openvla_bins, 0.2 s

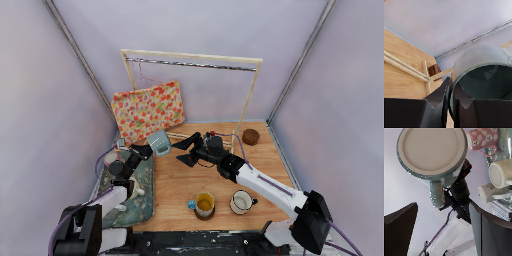R -61 98 655, -81 -21 55, 17 81 56, 69. L -186 80 740, 46 -80 40, 29 -29 -91, 7. Camera 873, -3 -66 -75

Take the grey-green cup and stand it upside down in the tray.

128 128 128 130 128 129 197 128 128 128 127 128 129 0
